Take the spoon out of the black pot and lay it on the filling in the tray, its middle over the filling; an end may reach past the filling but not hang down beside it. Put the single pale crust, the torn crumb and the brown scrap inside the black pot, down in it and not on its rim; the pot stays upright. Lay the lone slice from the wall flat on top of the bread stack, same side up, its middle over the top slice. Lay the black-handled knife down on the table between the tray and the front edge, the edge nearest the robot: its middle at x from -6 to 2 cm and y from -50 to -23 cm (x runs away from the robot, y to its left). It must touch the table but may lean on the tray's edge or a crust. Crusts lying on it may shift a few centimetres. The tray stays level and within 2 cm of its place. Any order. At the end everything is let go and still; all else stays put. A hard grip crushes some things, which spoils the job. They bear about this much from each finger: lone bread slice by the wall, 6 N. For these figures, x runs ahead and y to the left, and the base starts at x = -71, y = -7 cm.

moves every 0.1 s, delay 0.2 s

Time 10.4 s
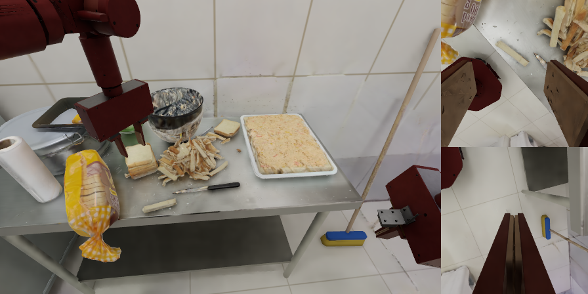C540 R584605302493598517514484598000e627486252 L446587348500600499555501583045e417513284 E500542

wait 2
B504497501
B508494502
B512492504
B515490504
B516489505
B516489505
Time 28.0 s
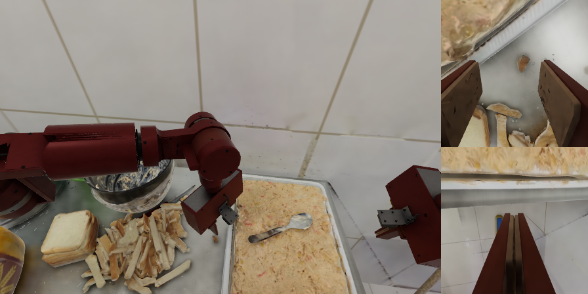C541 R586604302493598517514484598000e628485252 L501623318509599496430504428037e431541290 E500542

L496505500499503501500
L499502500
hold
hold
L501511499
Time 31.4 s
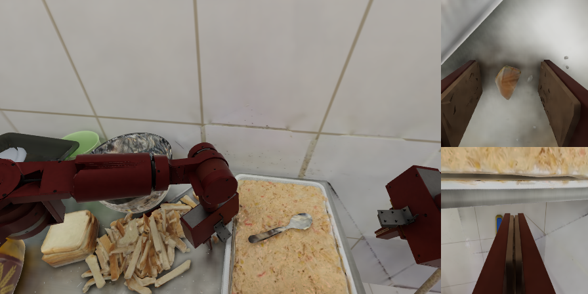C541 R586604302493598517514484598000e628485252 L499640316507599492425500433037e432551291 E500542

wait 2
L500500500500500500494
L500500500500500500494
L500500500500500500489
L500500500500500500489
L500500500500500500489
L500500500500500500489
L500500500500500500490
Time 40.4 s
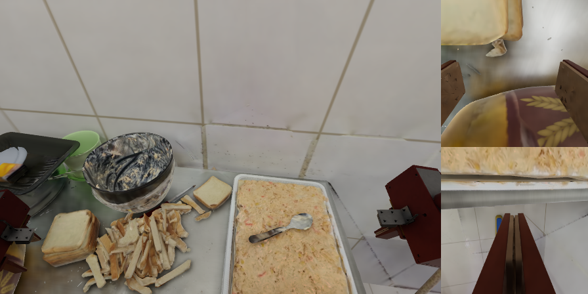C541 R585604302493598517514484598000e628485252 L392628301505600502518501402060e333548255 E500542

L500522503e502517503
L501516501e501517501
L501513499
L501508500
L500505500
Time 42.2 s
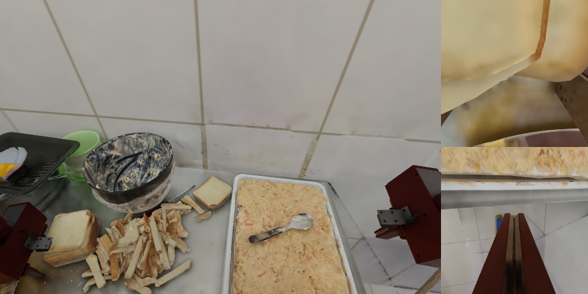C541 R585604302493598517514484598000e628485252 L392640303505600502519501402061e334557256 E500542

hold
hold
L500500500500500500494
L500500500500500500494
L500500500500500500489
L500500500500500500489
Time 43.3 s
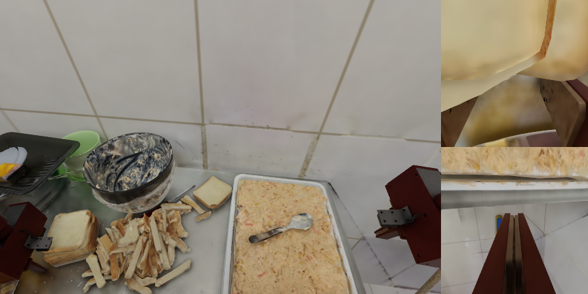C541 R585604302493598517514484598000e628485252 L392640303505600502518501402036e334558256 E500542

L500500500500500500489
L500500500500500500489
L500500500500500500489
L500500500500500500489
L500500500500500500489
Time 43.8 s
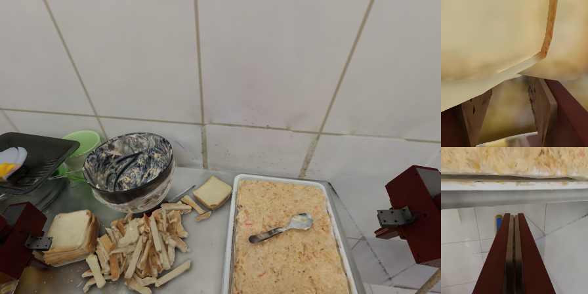C541 R585604302493598517514484598000e628485252 L392640303505600502518501402023e334558256 E500542

L500500500500500500504
hold
hold
hold
hold
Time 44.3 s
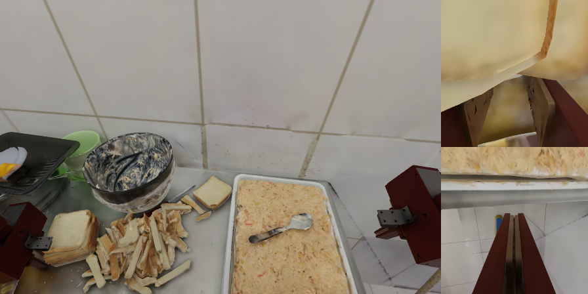C541 R585604302493598517514484598000e628485252 L392640303505600502518501402022e334557256 E500542

hold
L498490498
L496479496
L497468498
L499461501
L506454508501499500500
L512450514500498500500
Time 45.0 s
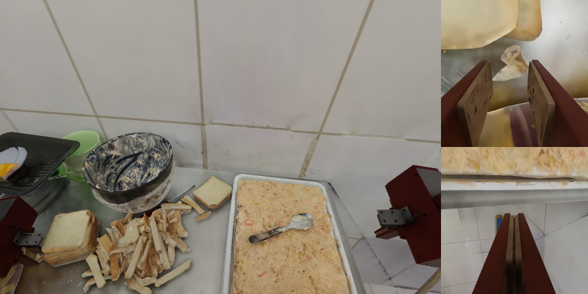C541 R585604302493598517514484598000e628485252 L391629302505600501518500402022e335553257 E500542

L521450523500498501500e520480528
L528453529501497501500e528478534
L533457532501497501500
L535459535500497501500
L537463537500497501500
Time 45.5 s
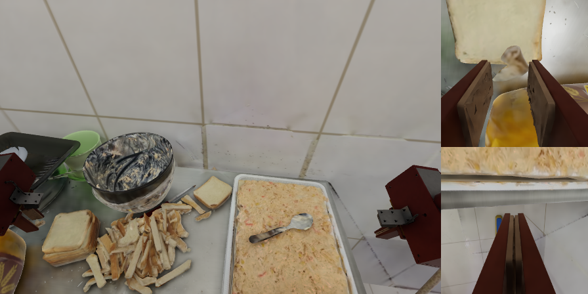C541 R585604302493598517514484598000e628485252 L400606313503600502523501403022e343543267 E500542

L538467538500497501500
L540476540501497501500
L542484542501496501500
L541496540500496501500
L540505538500497501500
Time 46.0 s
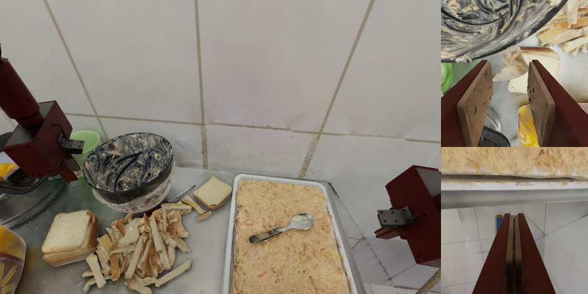C541 R585604302493598517514484598000e628485252 L420590333502600503530502405022e367531283 E500542

L531519531500498501500
L524530522500498501500
L513541512
L505548505
L501551502
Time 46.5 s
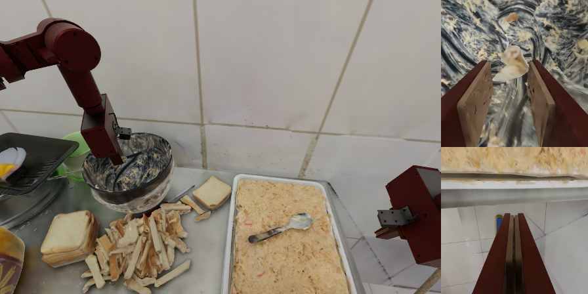C541 R586604302493598517514484598000e628485252 L437600350501600504534503406022e391534292 E500542

L500550501
L500545500
L500541499
L499531499e501511501
L499524500e501506501
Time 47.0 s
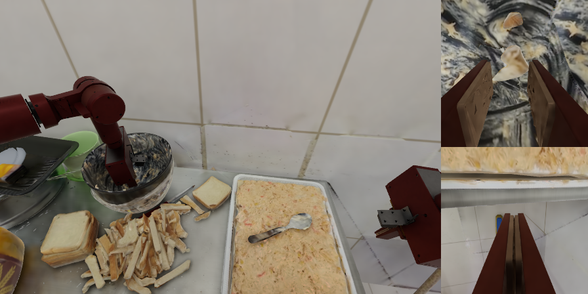C541 R585604302493598517514484598000e628485252 L437622350501600503534503406022e391545294 E500542

L500514500
L500507500
L500503500500500500517
L500501500500500500517
L499500500500500500506
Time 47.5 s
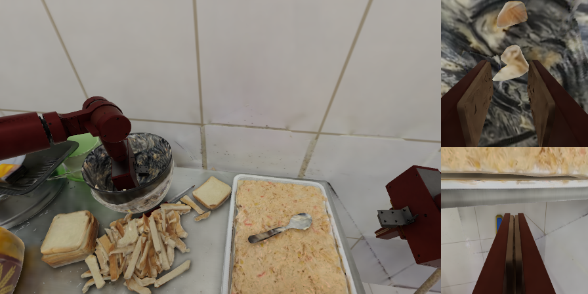C541 R585604302493598517514484598000e628485252 L437631350500600503535503406032e391549294 E500542

hold
hold
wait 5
R477505512501501500500 L500479500
R453510523502501500500 L500457500
R444513526503499500500 L500446500
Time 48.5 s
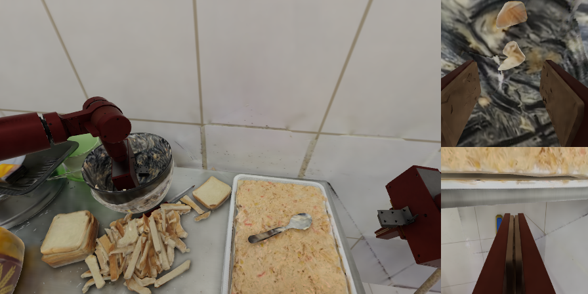C541 R583605304494598517515484598000e623486255 L437630350499600502534502406039e392546294 E500542

R444513526503500500500 L500445500
R444512526503500500500 L502444501
R444513526503500500500 L504444501501501500500
R444513526503500500500 L515452505504507499494
R444513525503500500500 L526461509507511497494
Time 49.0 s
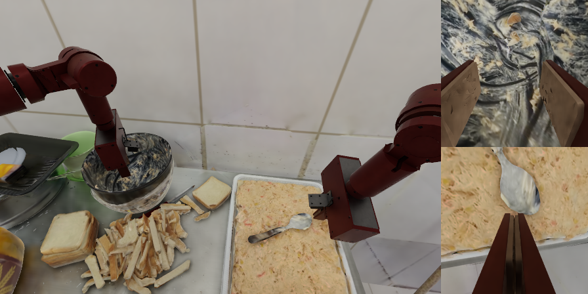C541 R556610318494597523515478596000e601490268 L437604350500600503535503406039e393535292 E500542

R445513525503500500500 L540475514510516497489
R445513525503500500500 L550486519513521497489
R451512521 L556494521515523498489
R458511518502501500500e477533515 L559498521516523498489
R468509514e486529513 L557508520516522500489
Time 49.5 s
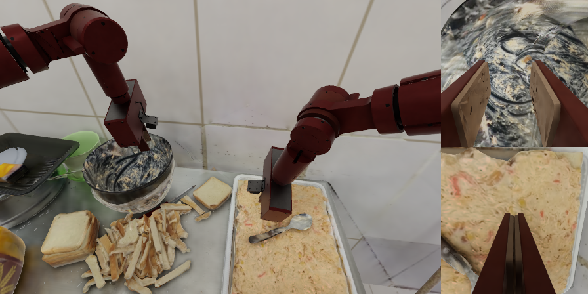C541 R527616332493595529516472595000e578503277 L456589357508598519507519402023e403528292 E500542

R475507511 L553516519516520501491e523509501
R482506508501500500500 L545530516513517501494e519515502
R487506505 L537541514511514501495
R490506503e500515507 L526552509508510502500
R493506504e502514507 L519557506506507502500
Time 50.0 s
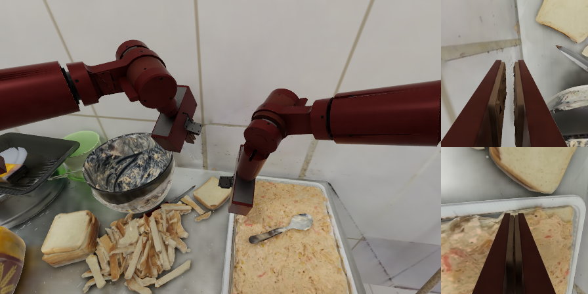C541 R513620339493595531518471594000e569515281 L483596368520589541473545415002e414534292 E500542

R494506502 L511554503503504501500
R496506502 L506548500501502500500
R497506501 L502534500
R497506501e505510506 L501523500
R498506501501500500500e506511506 L500510500
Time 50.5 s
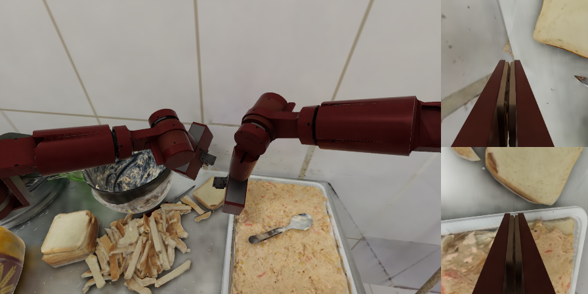C541 R510622340493595531518471594000e568521284 L490623370522586545464550421000e418548294 E500542

R499506500 L500503500
R499504501
R499504500
R499503500e506508505
R500502500e508509506
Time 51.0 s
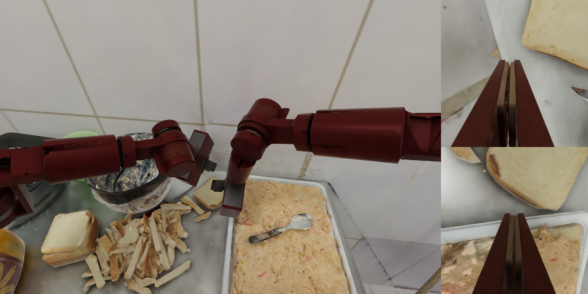C541 R508625340493595531518470594000e569525285 L491627370522586545464550421000e419551294 E500542

hold
hold
hold
hold
R497506499 L497506500
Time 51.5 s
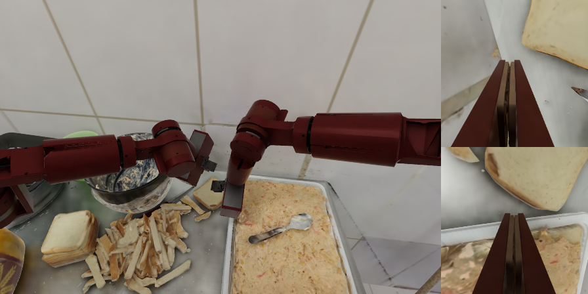C541 R508626341494595532517470594000e570528287 L491627370522586545464550421000e419551294 E500542

R494513498 L495512501
R494515498 L495515502
R494515498 L496515502
R497515499e503518505 L497515501
R498515499e505520506 L498515500
R500513500 L499513500
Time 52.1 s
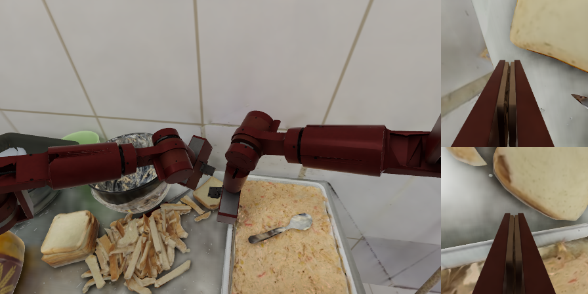C541 R506633340494595532517470594000e568533287 L489633371522586545464550422000e418554294 E500542

R500511499 L500510500
R500508500 L500507500
R500505500 L500505500
R500502500e505507503 L500502500
Re505506503
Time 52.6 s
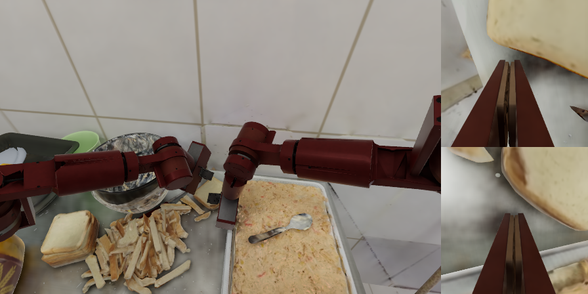C541 R506638339494595531518470594000e569538289 L488638371522586545464550421000e419557294 E500542

hold
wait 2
R500501500 L500501500
L500502500
R500502500 L500502499
R500502500e505508502 L500502500
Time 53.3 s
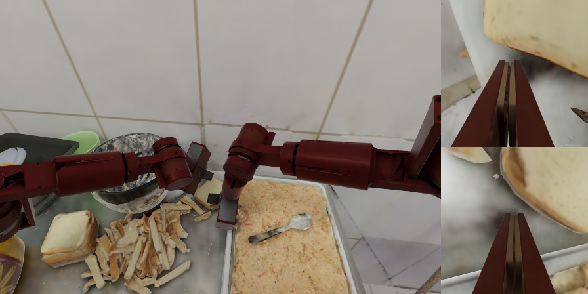C541 R506638340493595532517470594000e570541289 L488639371522586545464550421000e419558294 E500542

R500502500e506510503 L500502500
R500503500 L500502500
R500502500 L500502500
R500502500
R500500500 L500500500
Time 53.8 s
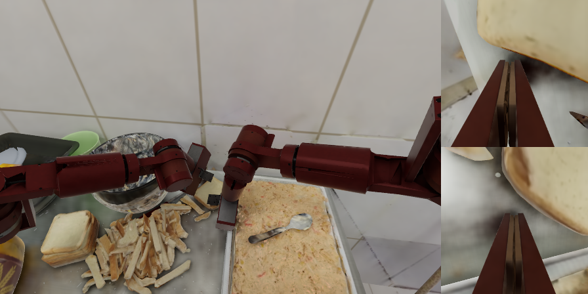C541 R506639340494595532517470594000e571543290 L488639371522586545464550422000e419558294 E500542

R500500500
L500500499
L500499499
hold
R499499501 L501498499
R498497502 L503497498
R497498502 L503498498
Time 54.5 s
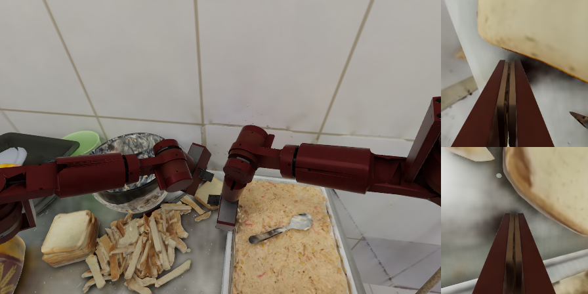C541 R506640340494595532517470594000e571543290 L488639371522586546464551422000e419558294 E500542

R498500501 L502499498
R498500501e502509501 L502500498
R498500502e503511502 L502500498
hold
hold
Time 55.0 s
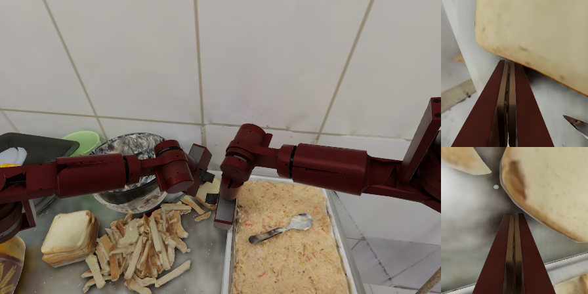C541 R504639340493595532517470594000e570545290 L489639370522586545464550421000e419558294 E500542

hold
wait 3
R499500501
hold
hold
hold
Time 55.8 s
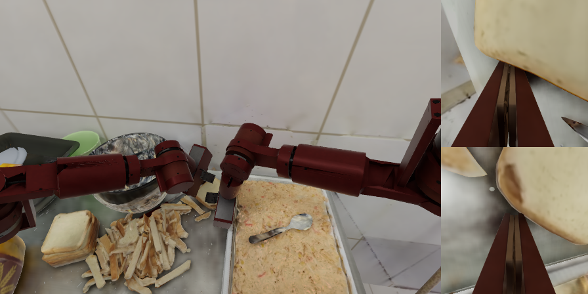C541 R504639341493595532518470594000e570546290 L489639370522586545464550421000e419558294 E500542

hold
L501500499
R499500500
L501500499
R499500501
Re502508501 L501500499
R499500501e502510501 L502500499
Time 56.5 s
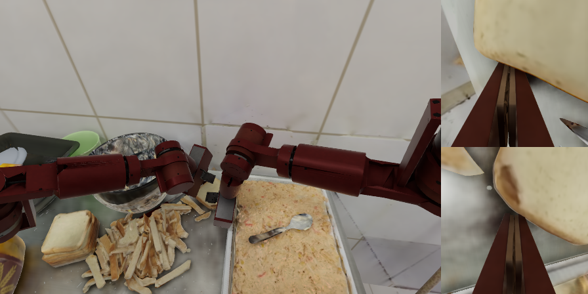C541 R504639341494595532518470594000e570547290 L490639369522586545464550421000e419558294 E500542

R500500500 L500500500
hold
hold
hold
R499500500 L501500499
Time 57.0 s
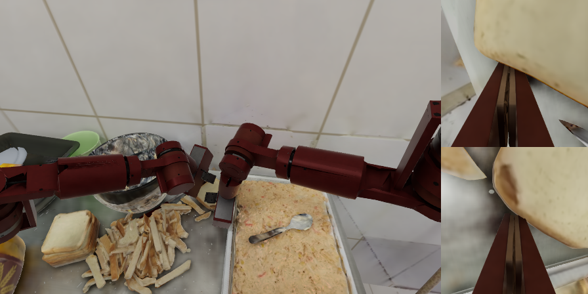C541 R504639341494595532517470594000e571549290 L490639369522586545464550421000e419558294 E500542

R499500501
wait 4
L501500499
R499500500 L501500499
hold
hold
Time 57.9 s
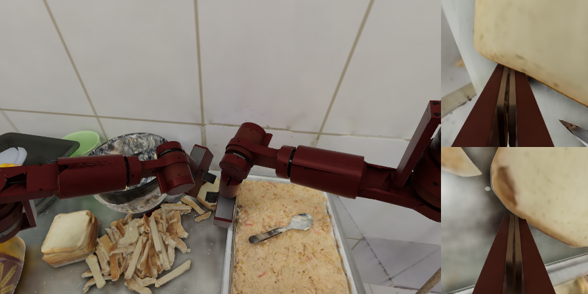C541 R504639342494595531518470594000e571549290 L490639369522586546464551422000e419558294 E500542

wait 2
R500498500 L501497500
R500495501 L501494500
R501492501 L501492500
R502490500 L502490500
R502488500 L502488500
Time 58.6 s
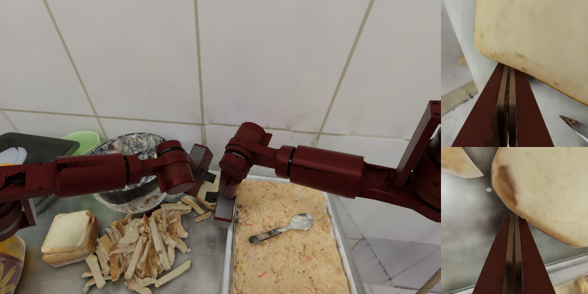C541 R504639341494595531517470594000e571549290 L490638369522586546464550421000e419557294 E500542

R503487500e507498502 L503487500
R503488500e507500502 L503489501
R502490501 L502490501
R501493500 L501493500
R501496500 L501495500
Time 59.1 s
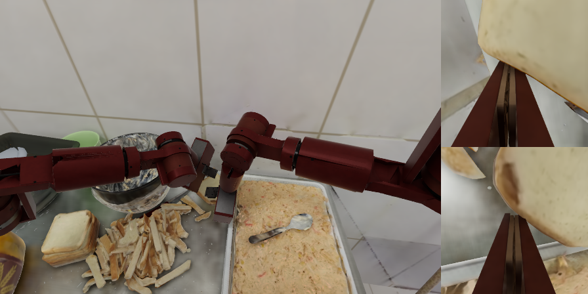C541 R504633341494595531517471594000e573547291 L491632369522586545464550421000e420554294 E500542

R501498500 L501498500
hold
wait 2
R502493492500492499500 L494494487500493500500
R503487483500484499500 L489487474500485499500
R504484482499482499500 L487483471501483500500
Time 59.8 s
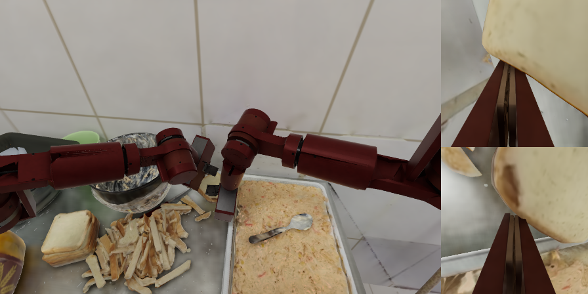C541 R505630339493595531512470595000e575545291 L491630367520587546468550419000e419550294 E500542

R504484483499483499500 L488483471500483500500
R503484482500483499500 L488483470500483500500
R503484482500482499500 L488484469500483499500
R502491491500490499500 L494490483501491500500
R501497499 L499497497
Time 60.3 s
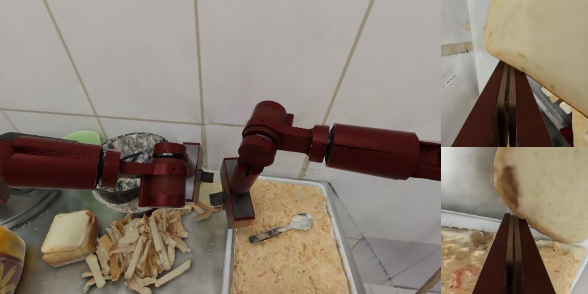C541 R507622329485596526479472593000e584539292 L484622350505586550497550414000e415541294 E500542

L500500500
hold
hold
R499495492500492500500 L495495486500492499500
R498490485500484499500 L489490473500484499500
R495490484500482499500 L486490468500483499500
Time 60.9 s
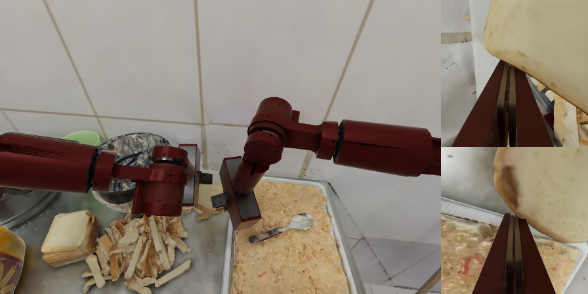C541 R507621328485596525475472592000e586538292 L483620348502586551501551414000e415538293 E500542

R492493484500482499500 L485492467500482499500
R490496485500482498500 L482495467500482500500
R488497485500482498500 L481497466500482500500
R493498491500490499500 L489499481500490500500
R498500497 L498500495
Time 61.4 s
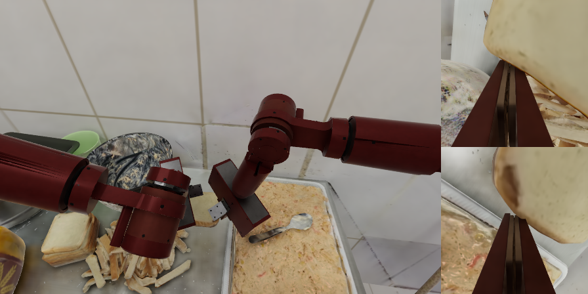C541 R504617321480596520445472579000e588537292 L475616332487586549531551420000e416533292 E500542

hold
hold
R494499494500492500500 L492499486500492499500
R487498487500484499500 L484498471501484499500
R484498485501482499500 L483498466501482499500
R484498485501482499500 L484499467500483499500
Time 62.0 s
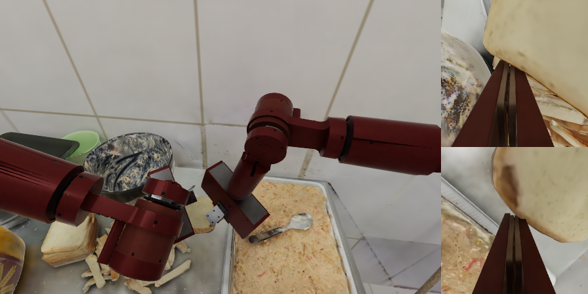C541 R501616318478596517434472570000e586537292 L471616324481586547543551425000e417532292 E500542

R491499491500490499500 L491499481500491500500
R497500497 L498499495
hold
hold
hold
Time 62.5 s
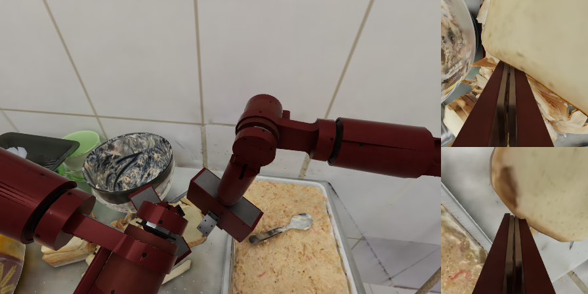C541 R496615314477596514421473555000e583537292 L465616314473586543556551435000e419530291 E500542

R496500496500494500500 L496500491500495500500
R491499492500489500500 L491499481500489500500
R491499492500491500500 L492499483500491500500
R494499494501495499500 L495500489500495500500
R497500497 L498500495
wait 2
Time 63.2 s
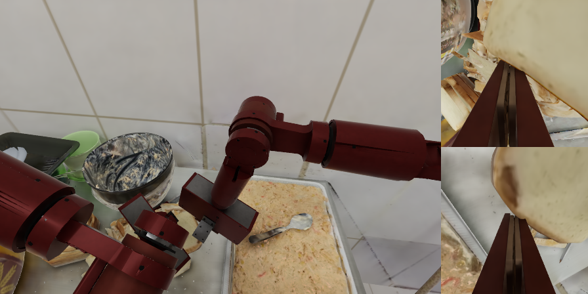C541 R493615310476596511415474545000e580538292 L462615307468586539564551442000e420530291 E500542

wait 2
B500505500
B499510500
B499514500
B499518500
B498519500
B498519500
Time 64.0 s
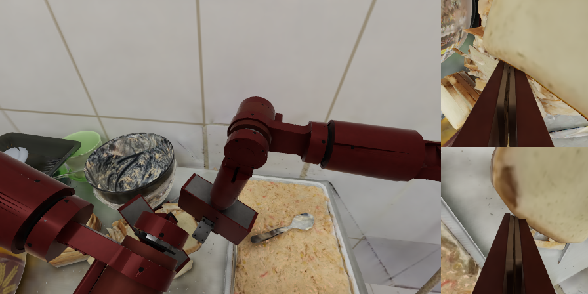C541 R492615310476596511415474545000e579538291 L461615307468586539564551442000e419530291 E500542

B498519499
B498519500
B498519500
B498519500
B498519500
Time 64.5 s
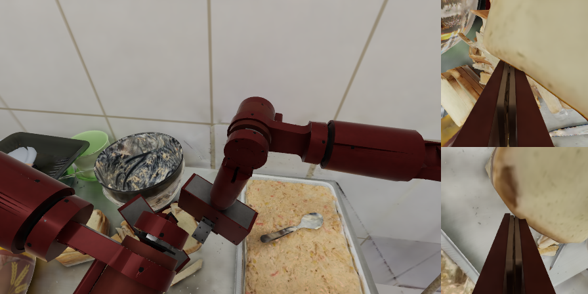C541 R490616310476596511415474546000e578539290 L460616307468586540564551442000e417530291 E500542

B498519500
B498519500
B498520500
B498520500
B498520500
